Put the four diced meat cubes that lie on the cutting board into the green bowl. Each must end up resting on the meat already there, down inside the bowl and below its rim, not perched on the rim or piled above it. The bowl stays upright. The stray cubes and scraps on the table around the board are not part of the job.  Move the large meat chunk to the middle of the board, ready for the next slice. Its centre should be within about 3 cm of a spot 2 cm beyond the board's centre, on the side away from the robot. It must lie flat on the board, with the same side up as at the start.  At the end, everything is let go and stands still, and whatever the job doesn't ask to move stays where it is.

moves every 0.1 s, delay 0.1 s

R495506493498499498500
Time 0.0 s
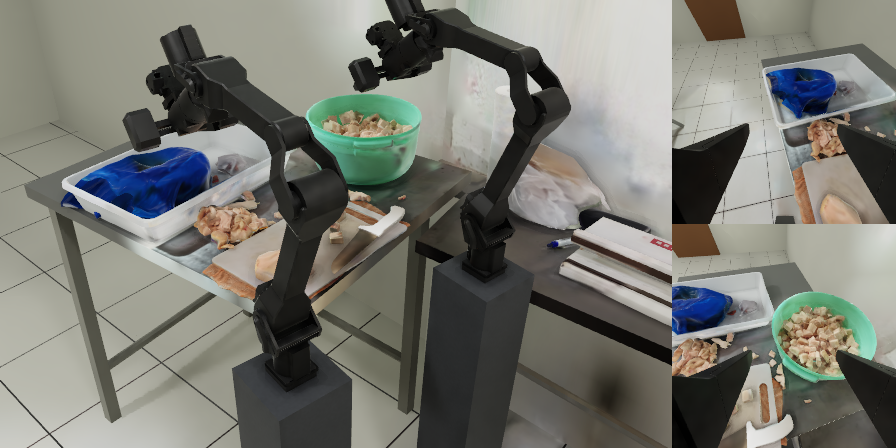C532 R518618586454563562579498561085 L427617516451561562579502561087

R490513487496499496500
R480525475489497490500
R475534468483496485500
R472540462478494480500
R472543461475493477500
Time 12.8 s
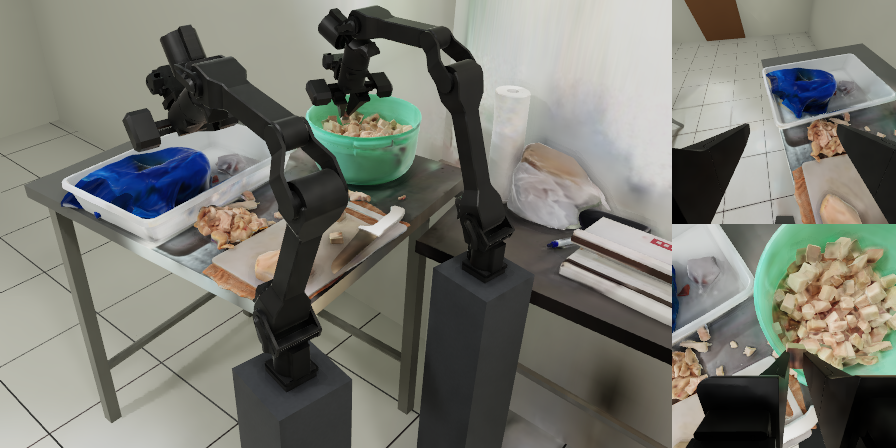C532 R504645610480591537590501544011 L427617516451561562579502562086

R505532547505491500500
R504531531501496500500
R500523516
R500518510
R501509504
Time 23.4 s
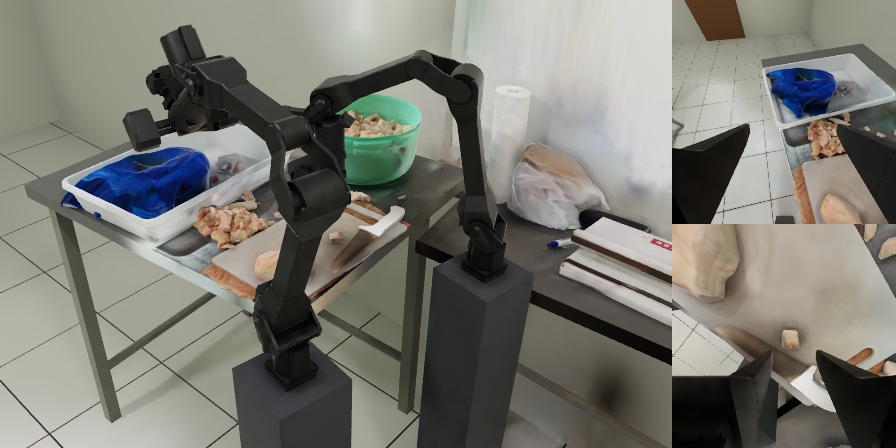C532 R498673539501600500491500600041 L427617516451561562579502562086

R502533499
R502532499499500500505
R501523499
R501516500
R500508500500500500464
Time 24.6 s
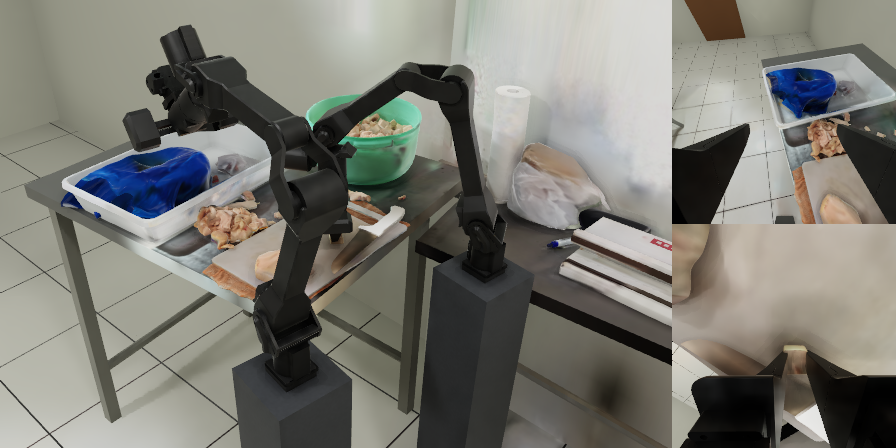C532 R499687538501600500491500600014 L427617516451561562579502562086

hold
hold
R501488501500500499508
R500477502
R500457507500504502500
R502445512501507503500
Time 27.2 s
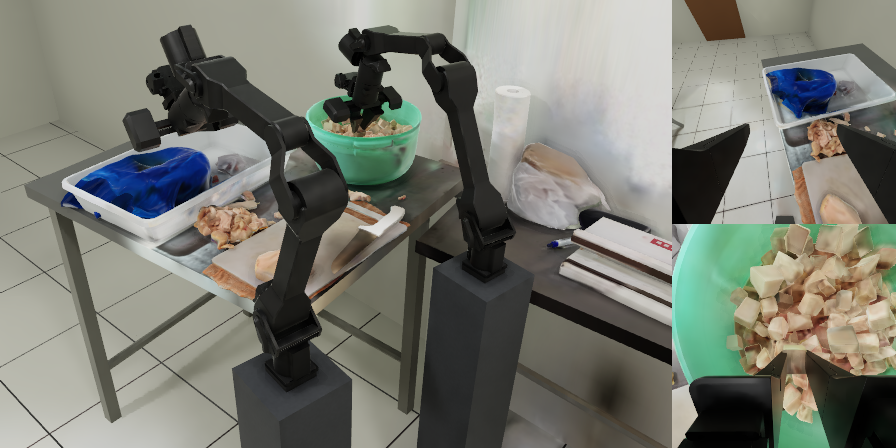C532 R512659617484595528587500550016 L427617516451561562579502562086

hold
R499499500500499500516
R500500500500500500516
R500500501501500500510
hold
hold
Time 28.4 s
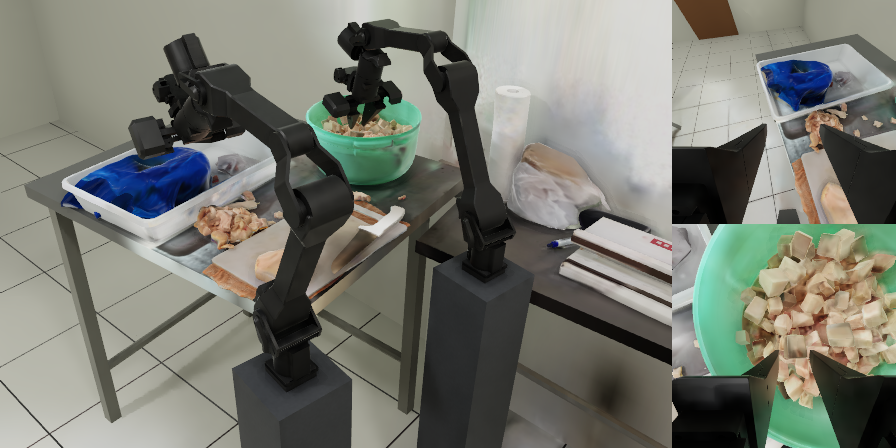C532 R511652612484595528587500549031 L433623512458565563585505552041

R497473438492524500478 L533534481487526499508
R497489431490532500478 L531532482486527499500
R498514430487540500489 L528531483486527500500
R498527432486543501508 L528530484486528500500
R498543441486543500500 L527531484486527499500
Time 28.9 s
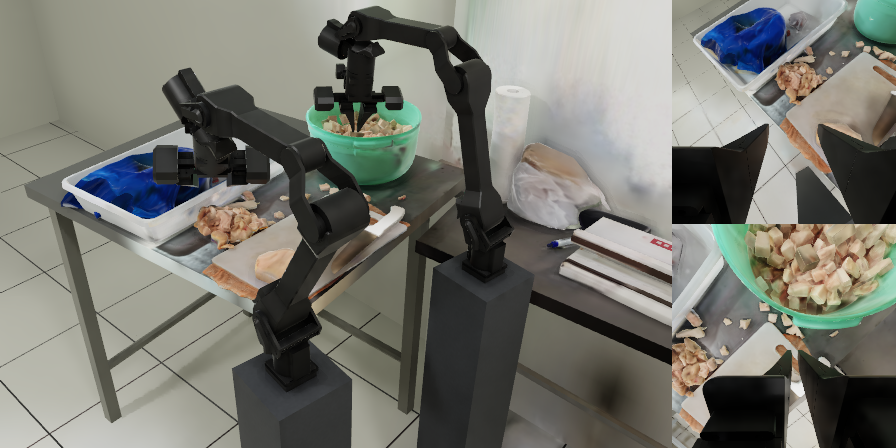C532 R510649580498599516600503494007 L449639503487580558599511507048

R498552449487541500500 L527531484486527499500
R498562462489535501500 L527533483486527500500
R499566470491530501500 L527534483486527500500
R499557482495516501500 L528536482486526500500
R500548490498505500500 L529538481486525499500
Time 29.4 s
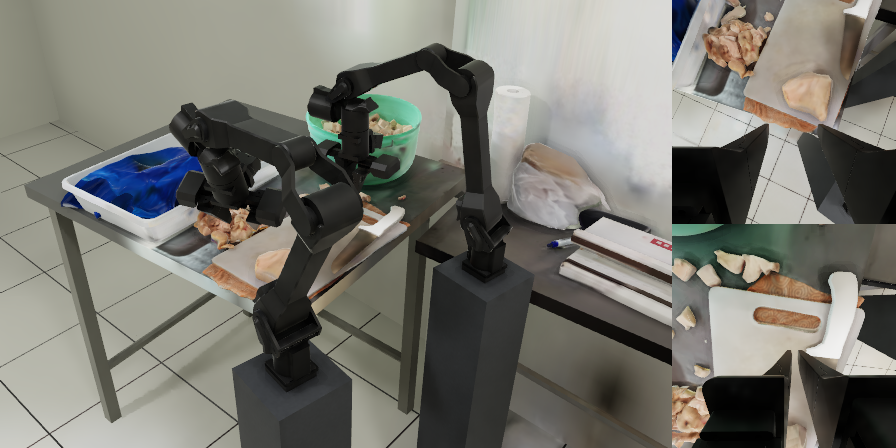C532 R511677562503600500581498441007 L463656495511592537591505459048

R500532496 L524533484490519500500
R500522498 L519528487493513500500
R499513500 L510515493497506500500
R500511499 L503505498
R500506500
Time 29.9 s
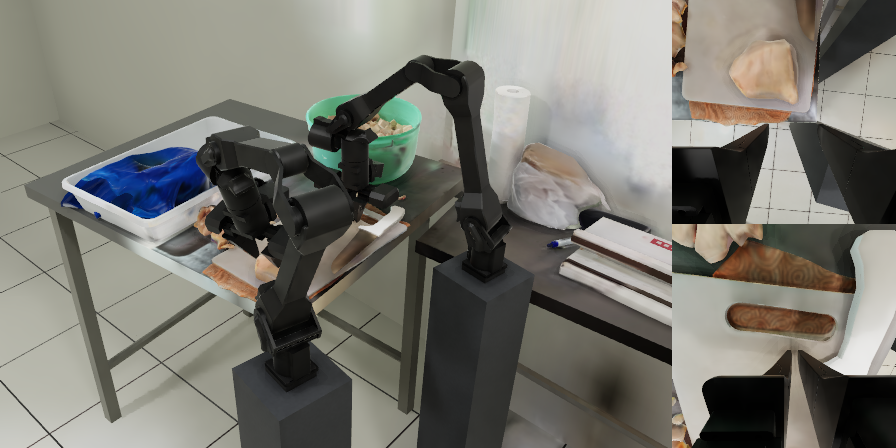C532 R511688561502600500582498443007 L471667489518595524581499442048

R500502500
R500502499
R501502499
R501502499
R500502500
R500502500
R501502499
R501502499
R501502499
R500502500
R500502500
R501502499
R501502499 L499512502494501504500
R501502499 L496525505489502508500
R500502500 L496538505485503511500
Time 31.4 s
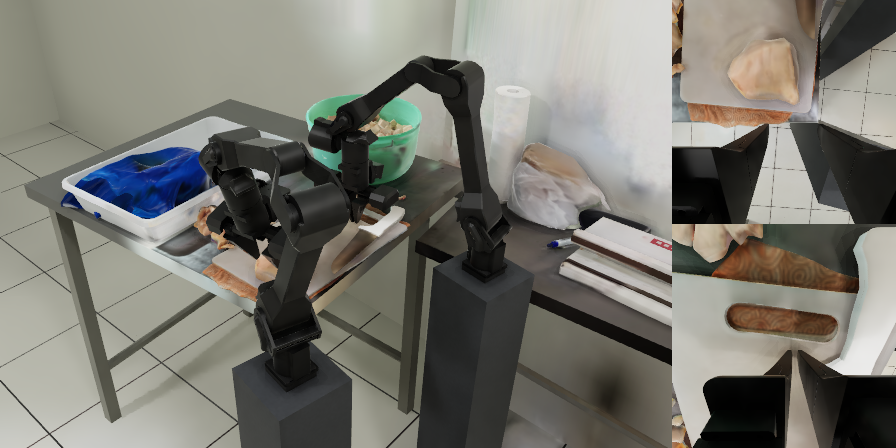C532 R511688561502600500582498443006 L470671490514598516580499440048

R500502500 L497545504484503512500
R501502499 L500538504490502508500
L501528506497500503500
R501502499 L503515510
R500502500 L504507513
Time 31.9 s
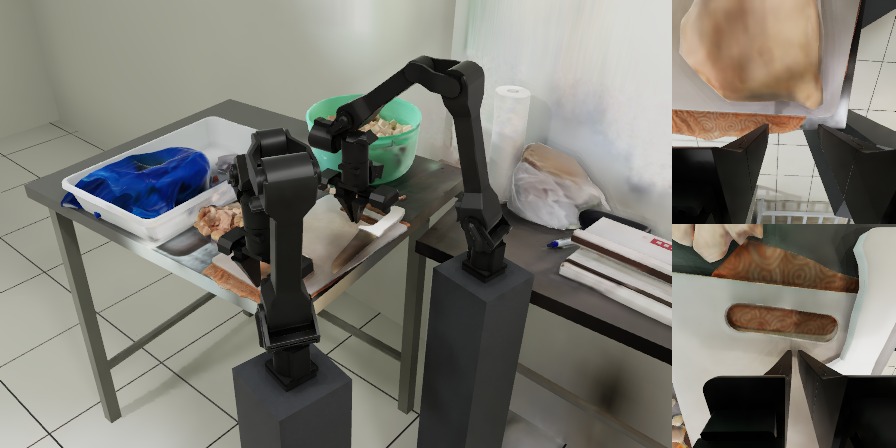C532 R511688561502600500582498443006 L470687493503600503578499438048

R500502500 L505502516
R501502499 L505500517
R501502499 L507499521
R501502499 L507499526
R500502500 L508499529
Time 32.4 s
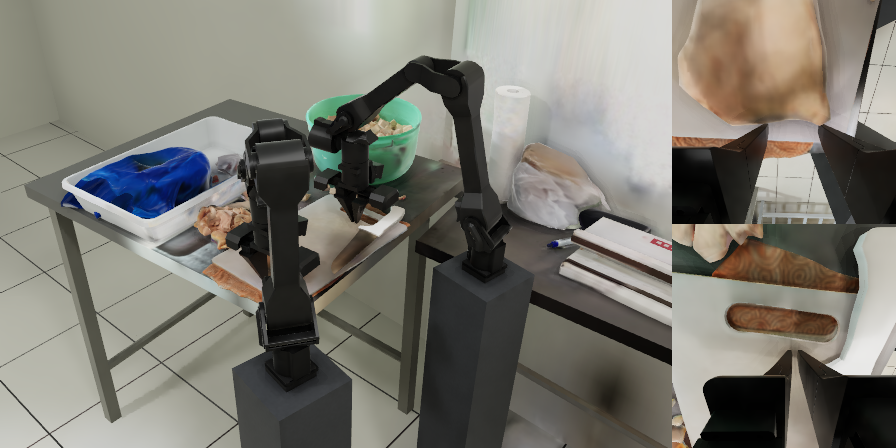C532 R511688561502600500582498443006 L473688502503600502578499438049

R500502500 L509499529
R501502499 L510499530
L509500530
R501502499 L509499530
L509499530
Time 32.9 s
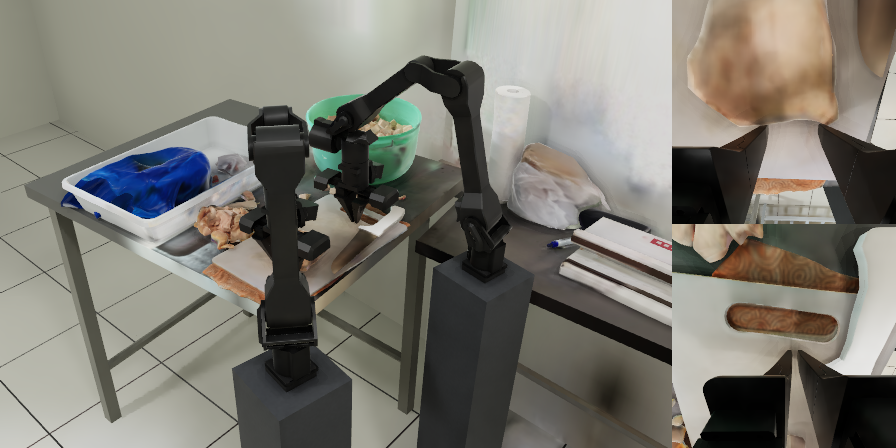C532 R511688561502600500582498443006 L477688516503600502579499438049

R500502500 L510500529
R500502500 L509500527
R501502499 L507499521
R501502499 L506499516
R501502499 L503500508
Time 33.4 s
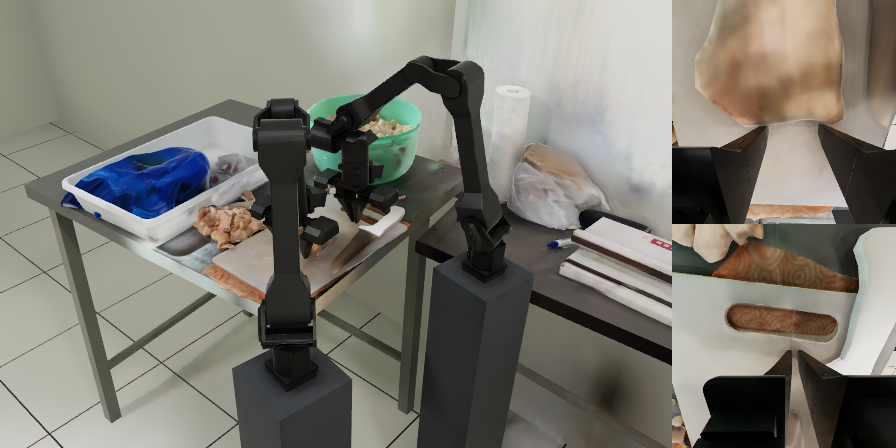C532 R511688561502600500582498443006 L481688527503600502579499438049

R500502499 L501500504
R500502499
R501502499
R501502499
hold
R500502499
R500502499
R501502499
R501502499
R500502499
R500502499
R501502499
R501488499500500500540 L497491492
R501474499500500500540 L495483483
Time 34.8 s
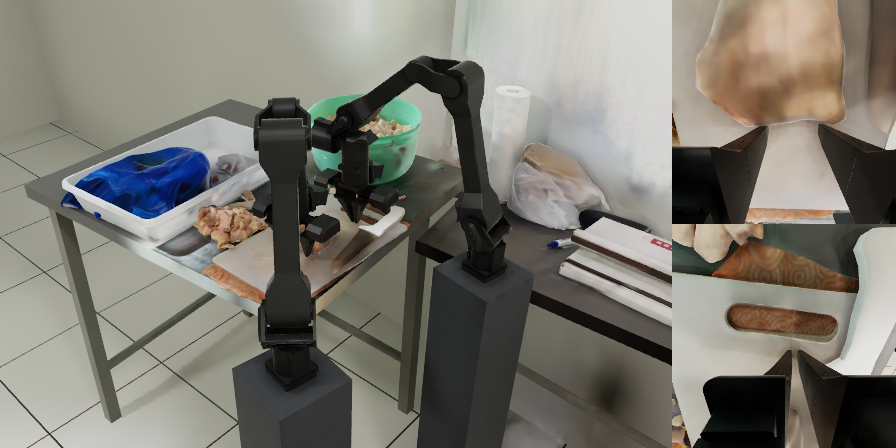C532 R511688561502600500582498443018 L481688528503600502579499438049

R503449500503500504532 L494465478
R505433499506500508511 L493451478
R509426498509500511500 L494442482
R513427498510500513500 L495443483
R513444499508500510500 L497454488
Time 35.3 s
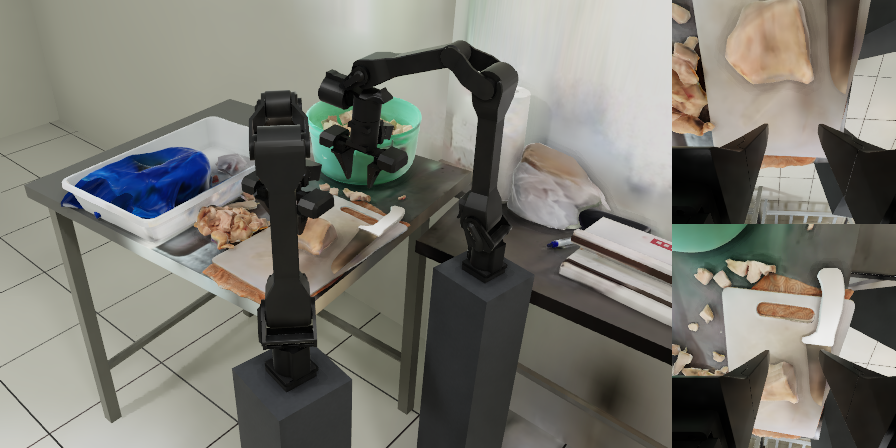C532 R514656561489599511581515443050 L478664519503600502579499438049

R512461499504500506500 L497466492
R506482499 L499484496
R501493499 L499494498
L500500499
hold
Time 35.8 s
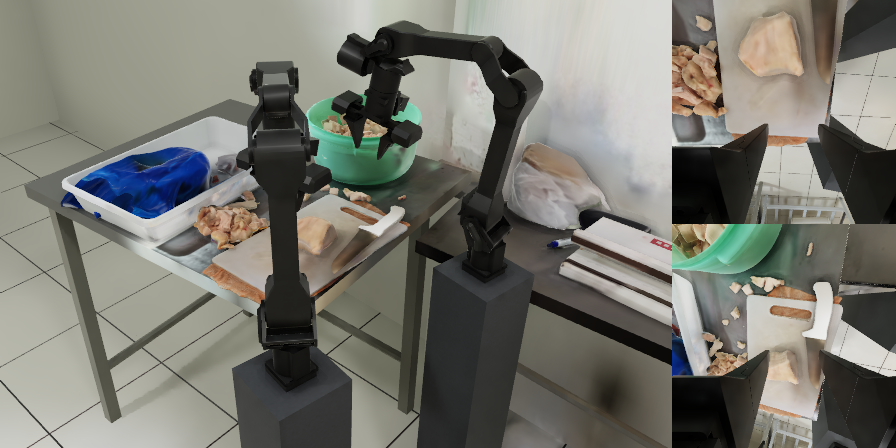C532 R517646560484598514580522444050 L477655517503600503579499438049

hold
hold
hold
hold
hold
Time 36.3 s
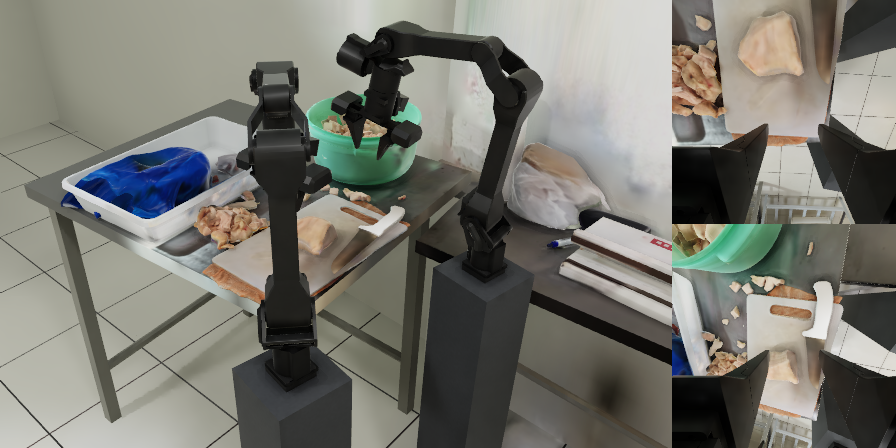C532 R517646560484598514580522444050 L477655517503600502579499438049

hold
hold
hold
hold
hold
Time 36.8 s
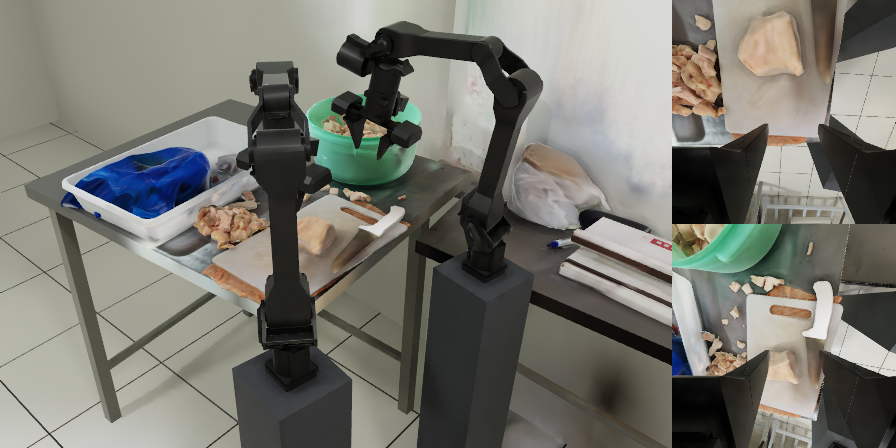C532 R517646560484598514580522444050 L477656517503600502579499438049

hold
hold
hold
hold
hold
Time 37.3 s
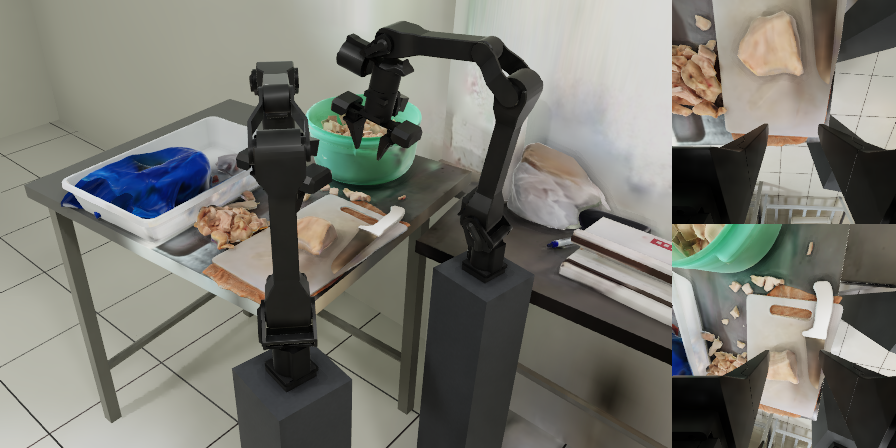C532 R517646560484598514580522444050 L477656517503600502579499438049

done
